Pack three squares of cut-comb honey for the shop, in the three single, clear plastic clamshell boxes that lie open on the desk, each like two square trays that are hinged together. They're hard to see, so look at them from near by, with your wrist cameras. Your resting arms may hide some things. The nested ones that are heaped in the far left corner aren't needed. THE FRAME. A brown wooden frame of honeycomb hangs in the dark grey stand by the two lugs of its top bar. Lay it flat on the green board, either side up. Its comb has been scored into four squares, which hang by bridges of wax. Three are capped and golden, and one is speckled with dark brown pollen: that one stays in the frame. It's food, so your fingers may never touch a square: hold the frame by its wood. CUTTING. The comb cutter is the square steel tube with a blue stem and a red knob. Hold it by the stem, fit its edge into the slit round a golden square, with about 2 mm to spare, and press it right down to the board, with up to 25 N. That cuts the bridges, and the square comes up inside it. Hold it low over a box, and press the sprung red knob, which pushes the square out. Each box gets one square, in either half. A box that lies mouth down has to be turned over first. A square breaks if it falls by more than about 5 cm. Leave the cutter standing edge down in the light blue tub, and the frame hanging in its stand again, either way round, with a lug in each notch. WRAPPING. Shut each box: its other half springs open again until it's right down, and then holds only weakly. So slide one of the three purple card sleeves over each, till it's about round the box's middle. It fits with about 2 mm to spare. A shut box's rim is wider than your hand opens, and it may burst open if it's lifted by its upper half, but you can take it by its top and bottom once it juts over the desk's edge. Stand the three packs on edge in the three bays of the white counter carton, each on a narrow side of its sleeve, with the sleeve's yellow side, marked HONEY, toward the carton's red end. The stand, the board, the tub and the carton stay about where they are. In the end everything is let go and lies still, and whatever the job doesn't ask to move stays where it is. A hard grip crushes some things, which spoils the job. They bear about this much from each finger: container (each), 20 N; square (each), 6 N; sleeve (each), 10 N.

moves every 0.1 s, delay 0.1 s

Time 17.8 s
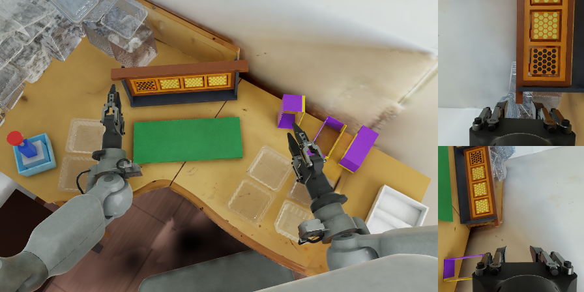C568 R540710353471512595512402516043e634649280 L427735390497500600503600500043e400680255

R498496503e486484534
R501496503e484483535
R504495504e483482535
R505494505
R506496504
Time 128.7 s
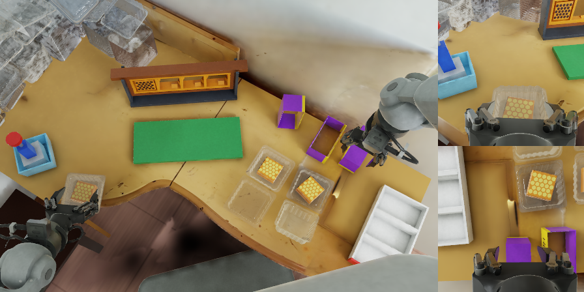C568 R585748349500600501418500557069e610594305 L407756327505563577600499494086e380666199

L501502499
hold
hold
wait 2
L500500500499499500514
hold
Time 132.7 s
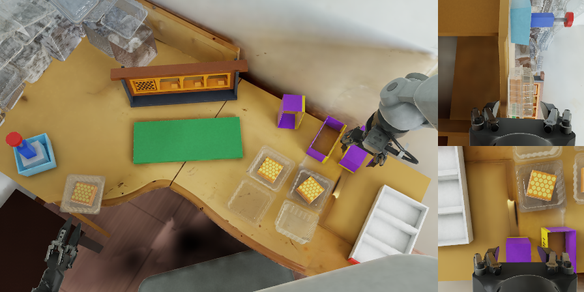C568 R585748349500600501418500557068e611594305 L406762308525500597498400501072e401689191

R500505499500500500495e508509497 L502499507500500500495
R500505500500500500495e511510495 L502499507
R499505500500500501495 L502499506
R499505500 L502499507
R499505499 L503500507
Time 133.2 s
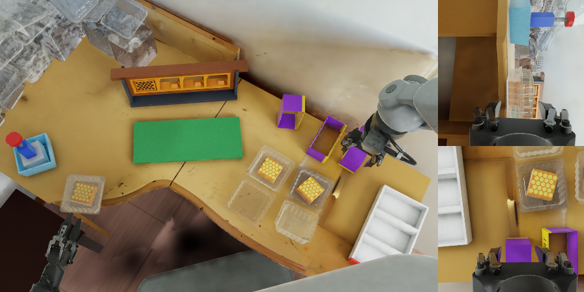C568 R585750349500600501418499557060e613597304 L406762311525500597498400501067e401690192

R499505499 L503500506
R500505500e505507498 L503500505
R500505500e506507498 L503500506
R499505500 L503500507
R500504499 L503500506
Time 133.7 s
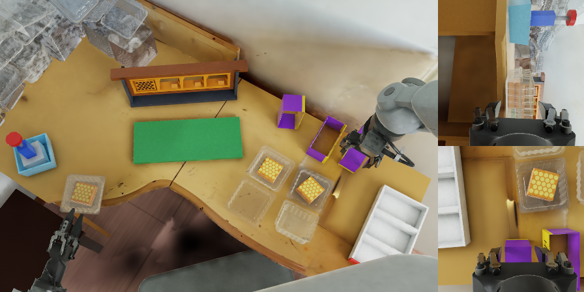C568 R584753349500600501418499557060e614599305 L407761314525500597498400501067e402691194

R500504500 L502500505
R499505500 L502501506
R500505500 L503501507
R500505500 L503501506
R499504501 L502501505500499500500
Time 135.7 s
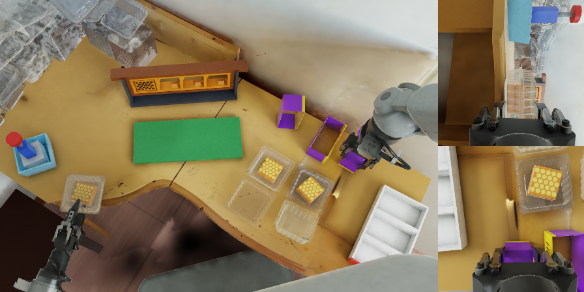C568 R584757349500600501418499557048e613602306 L408761320524500597498400501049e403692196

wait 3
R500495500 L500496500
R500490500 L500491500
R499478500501499500500 L504481500
R498469500 L506473501
R484464502507490501500 L522474503
R471463503512482501500 L535479504501502500500
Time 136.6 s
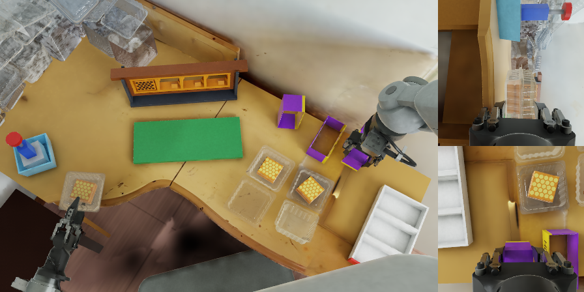C568 R583746349501600505414498552048e616596301 L411753320524501597499400501049e401689191

R460464498514478501500 L544481504501503499500
R458464499515476501500e514486475 L543482504e510504488
R456468497513474499500e508489482 L543482503501502499500e512505488
R455472498511474499500 L542481504
R453477497507472496500 L539481505501502500500
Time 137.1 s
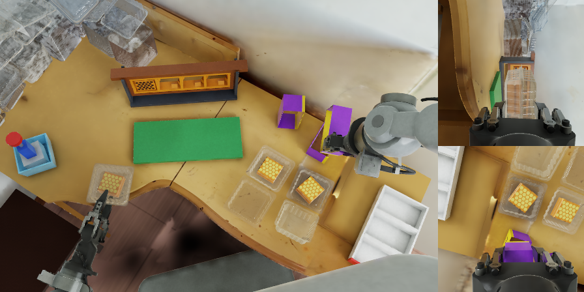C568 R565732347495596526401491513048e618588294 L431747322527501596498400502049e404689186

R453480498504472494500 L542481504
R453487497500471493500 L543483503501503500500
R455493496497471492500 L545484502501505499500
R458498498494473492500 L543486503500506499500e512509499
R459501500491474492500 L543486503501507499500e513510501
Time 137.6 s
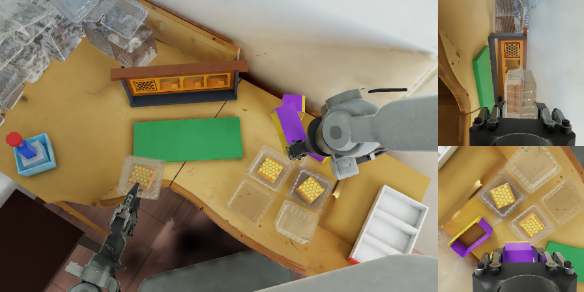C568 R541725343491597523407500464048e602580302 L452740325533501594499400502049e407691185

R460504502489474493500 L542485503501508499500
R460505502488475493500 L542490502500510500500
R466505498491482494500e442497520 L543488501501512500500
R469504494494487496500e445493512 L542489500501513500500
R481502489497493497500 L537489498501518500500e499506519
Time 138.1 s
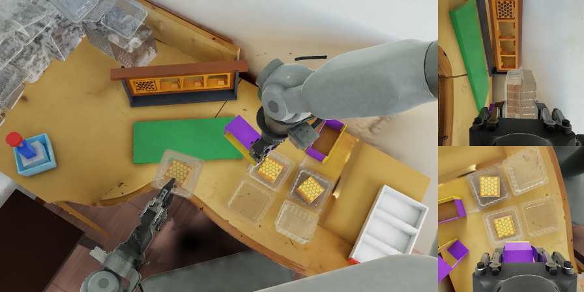C568 R522726340496600501428498431048e577578313 L474735325550501587499400502049e409695190

R486501490500497498500 L534489495501523499500e493503526
R491500491e482493498 L521492497501520500500
R494500493e485493497 L515495497501518501500
R500500498 L511498497500513501500
L505498500500507500500e484491522
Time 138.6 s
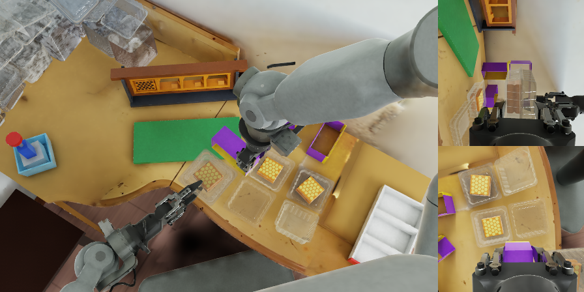C568 R516727335499600500431499427048e566576314 L487731323577500564499400502049e405695201

L503499499500503500500e486492514
hold
hold
hold
hold
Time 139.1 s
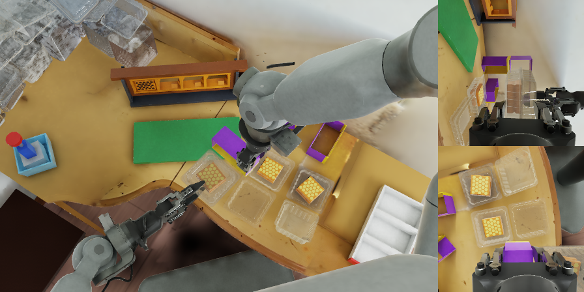C568 R516727335499600500431499427048e565576314 L488731323580500560499400502049e401693206

hold
R499500497500501501500
R498501494501501502500
R498501493
R497500493
R497500497
R496500497
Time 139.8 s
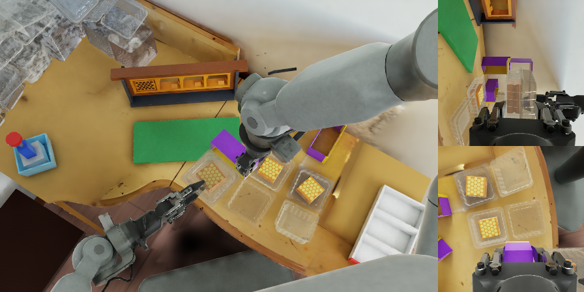C568 R515727333497600500431498428048e566575313 L488731323580500560499400502049e401693206

R495500496
R495500495
R495500495
R495500495
R496500496
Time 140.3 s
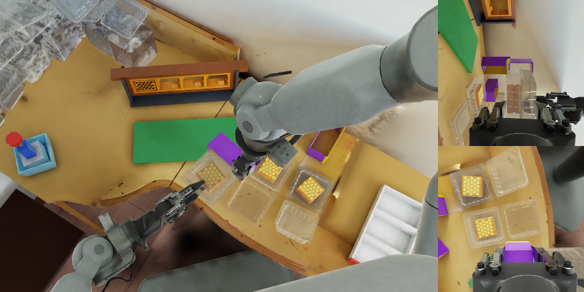C568 R513727331497600501431498428048e564575313 L488731323580500560499400502049e401693206

R496500495
R495500495
R495499495
R495500496e504504502
R495500495e505505503
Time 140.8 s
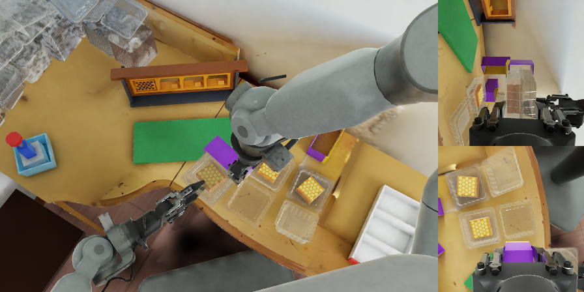C568 R511727329497600501431499428048e563575313 L488731323580500560499400502049e401693206

R495501494
R496501494
R495501494
R495501494
R496501494
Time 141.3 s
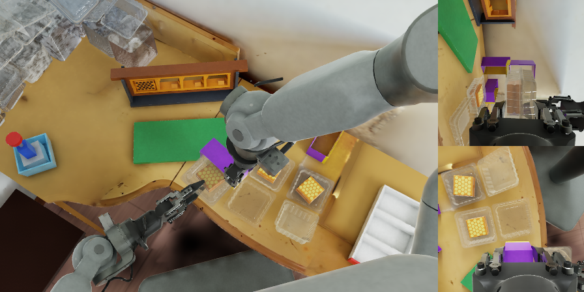C568 R509727327497600501431499428048e563575314 L488731323580500561499400502049e401693206

R496501494e504505503
R496501494e506506504
R495501493
R495501493
R496501494
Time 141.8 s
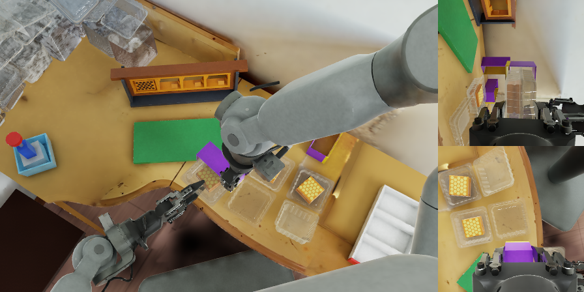C568 R507727324497600501431499428048e563577314 L488731323580500561499400502049e401693206

R496501494
R495501494e503506504
R495501495e505507504
R495501493
R495500493
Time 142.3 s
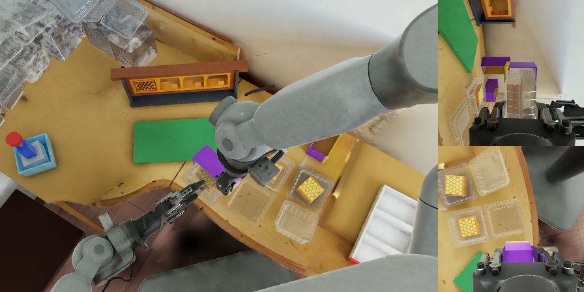C568 R505727322497600501431499428048e563578315 L488731323580500561499400502049e401693206

R496500494
R496501495
R495501494e503507504
R496501494e505508505
R497501495
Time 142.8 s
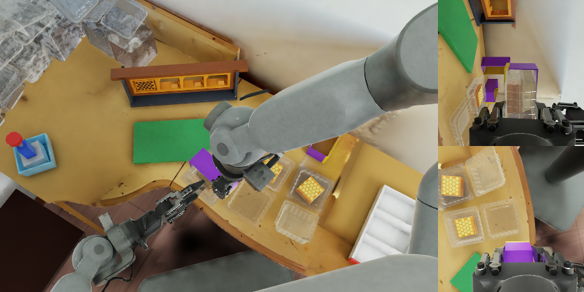C568 R503727320497600502431499428048e563578316 L488731323580500561499400502049e401693206

R499501498
hold
hold
hold
hold
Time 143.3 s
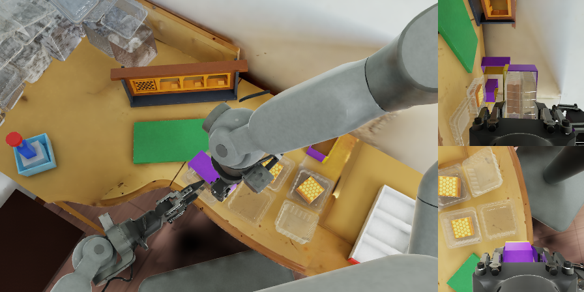C568 R502727319497600501431498428048e563580316 L488731323580500561499400502049e401693206

hold
hold
R500500500500500500517
R500500500500500500517
R500500500500500500511
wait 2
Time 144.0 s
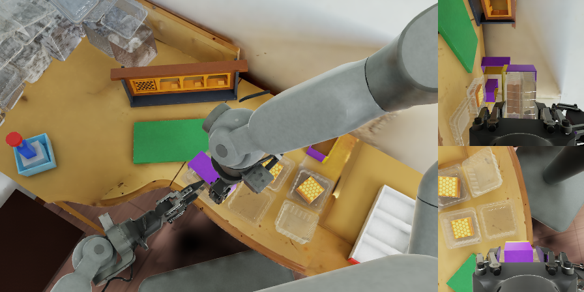C568 R502727319497600501431498428064e564579316 L488731323580500561499400502049e401693206

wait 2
R500495500
R501489500
R501479502500501502515
R503472501499502504515
R507481502497507514510
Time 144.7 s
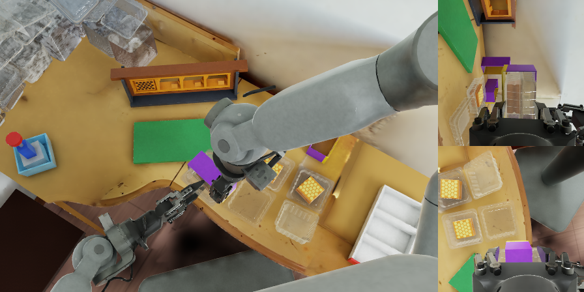C568 R503722319496600499430497428072e569578314 L488731323580500561499400502049e401693206

R511493502495512523500
R514503500492515526500
R509505499492516526500e579538478
R508508499492516526500e569542475
R508509498491514526500
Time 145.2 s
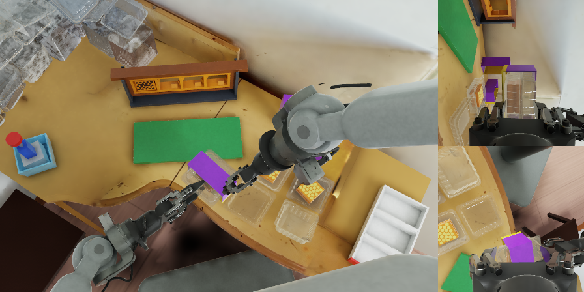C568 R506719320456590494427460445078e604589306 L488731323580500561499400502049e401693206

R508510499491515526500
R509511502492516525500
R508512500491515525500
R508513500491515525500
R510516500492514524500
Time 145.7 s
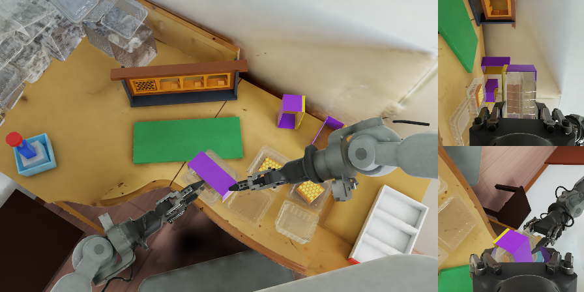C568 R507720321419558497445422470078e626612296 L488731323580500561499400502049e401693206

R510517497492513523500
R509519496491513523500
R507520494491512523500
R506521492491511522500
R504520491491511522500
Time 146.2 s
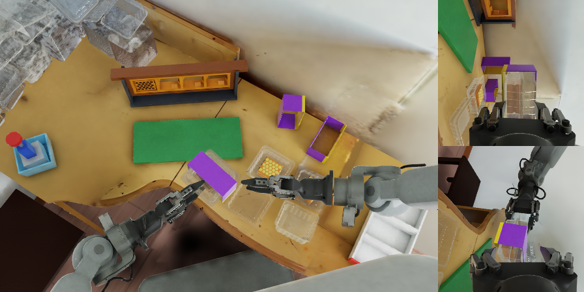C568 R512724324402516515483402491078e624631300 L488731323580500561499400502049e401693206

R497517492494506514500
R490514493496502507500
R489503500499501504500
R490502499
R495500500
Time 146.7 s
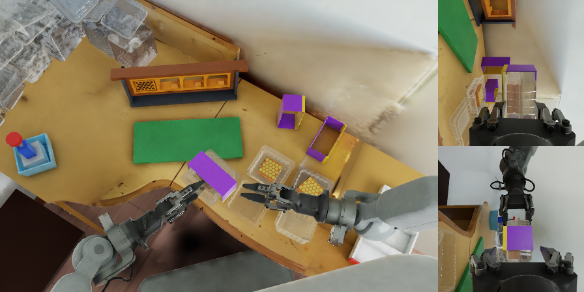C568 R510729322403499524501400500078e616647305 L488731323580500561499400502049e401693206

R497499500e503502497
Re504501496
hold
hold
hold
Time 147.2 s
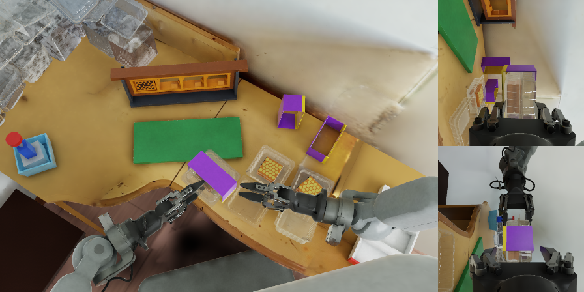C568 R509729323403499524501400500078e616648304 L488731323580500561499400502049e401693206

hold
R497500500500500500495
R494500501500500500495
R493499501500500500495
R492499501
R492499502
R492499502
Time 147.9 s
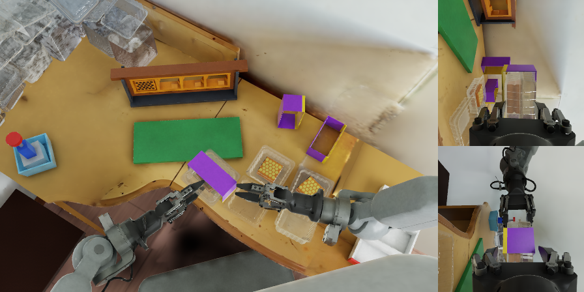C568 R507729323403499524501400500073e616648305 L488731323580500561499400502049e401693206

R492499501e501504498
R492499501e501504498
R494498501
R493499501
R492499501
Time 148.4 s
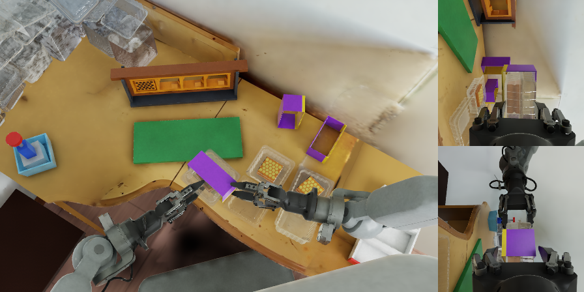C568 R504729323403499524501400500072e615649305 L488731323580500561499400502049e401693206

R492499501
R492499501
R492499501
R492499501
R495499501500500501495
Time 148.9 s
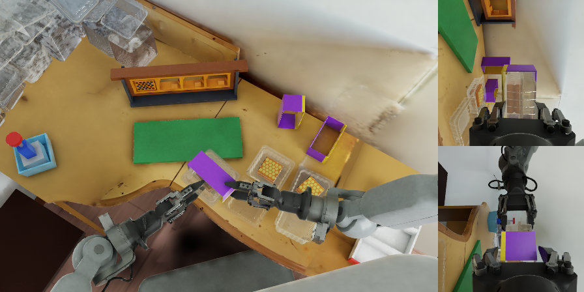C568 R500728324403499524501400500072e614650306 L488731323580500561499400502049e401693206

R498499500500500501495
R499500500499500500495
R500500501500500500495
R500500501500501500495
R500500501500500500495
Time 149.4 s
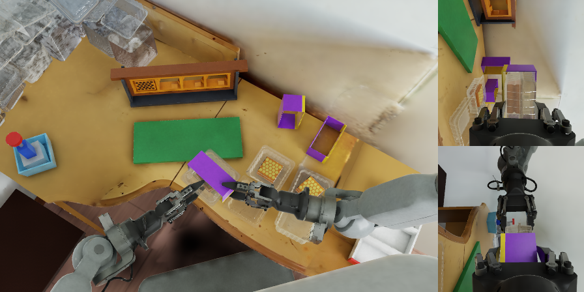C568 R499728324403499523501400500065e613650306 L488731323580500561499400502049e401693206

R500500500500500500495
R500500500500500500495
R500500500500500500495
R500500500500500500495
hold
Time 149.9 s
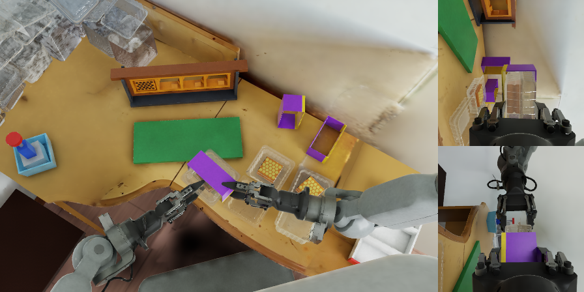C568 R499728324403499524502400501057e613650306 L488731323580500561499400502049e401693206

hold
hold
R500500500500500500508
hold
hold
hold
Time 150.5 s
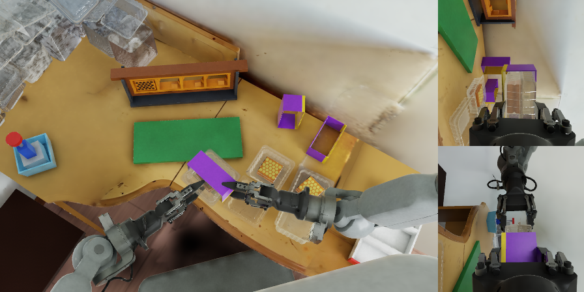C568 R499728324403499524502400500057e613650306 L488731323580500561499400502049e401693206

L500500500500500500520
L500500500500500500520
L500500500500500500514
hold
hold
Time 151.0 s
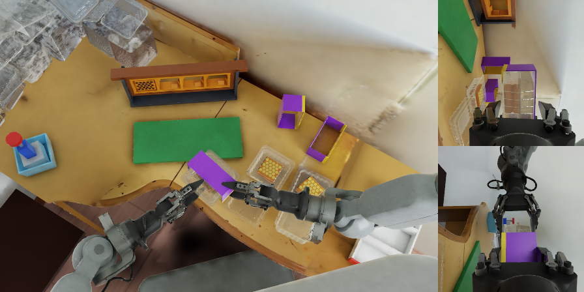C568 R499728324403499524501400500057e613650306 L488731323580500561499400502067e401693206

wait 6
L495500497
L490500493
L480502485
L472502480e475476493
R507500500498503498500 L483509485508504506494e481483507
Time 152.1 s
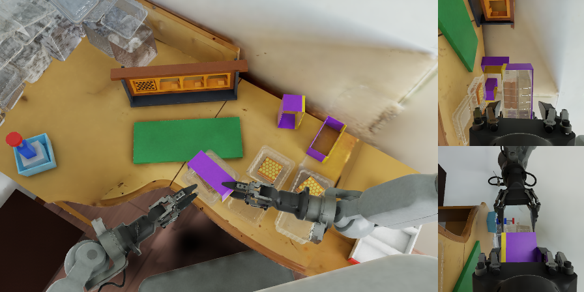C568 R499728324403499524501400500057e614649306 L483730319580499561498400501067e399691205

R514500501496505495500 L500515491517508512494
R531498502491511491500 L509518498521510513488
R545495505487517488500 L510522501522510515488
R554494505483520488500 L511522503523510515491
R556491506482522489500 L511521502523510515500
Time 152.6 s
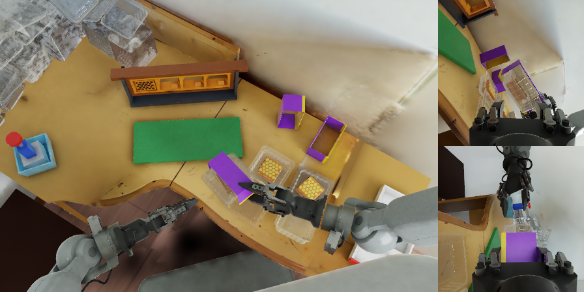C568 R513731324410520538486403518057e627640294 L484738315588501547519408466053e396689213

R556490507481522491500 L512521502522510515500
R556489507480523493500 L512520501523510515500
R557489509481523494500 L513520501523511515500
R556486509481523496500 L513520501523511515500
R557487508481522497500 L513519502523510515500
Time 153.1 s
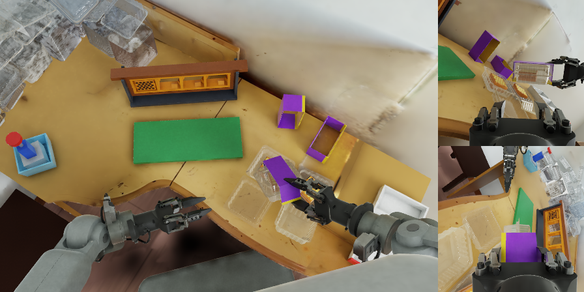C568 R540731325434553552483421559057e645626254 L490749316594511531531439427051e398691224

R556488506482521498500 L513520501523510515500e507504512
R556491504482520499500 L513519500523511515500e507504510
R555493501481519500500 L512517502522510514500
R555493501481519502500 L510513503519508511500
R556493501481519503500 L511510500515507509500
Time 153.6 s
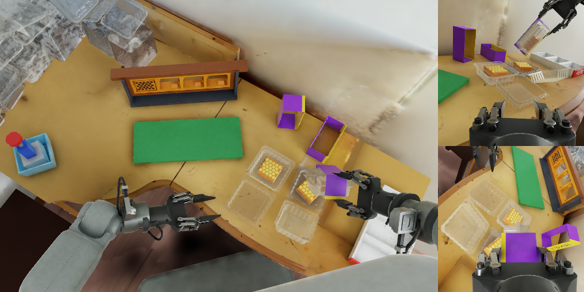C568 R567729326453575547508450586057e644621225 L495759318594528521527483405051e401692230

R558494500481519503500 L507508499510505506500
R556494500482518504500 L505503500506503503500
R556495498485516505500 L502502500503501502500
R556495495487514505500
R556495491489512504500
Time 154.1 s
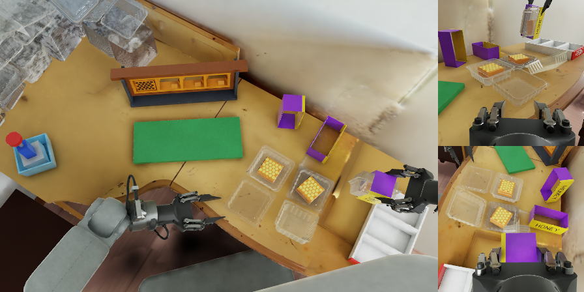C568 R595727324459585533537483591057e643620219 L498762318592534519521498402051e401692232

R555494489492510504500
R547500489494508503500
R541506490495506502500
R522513494497503502500
R509519498
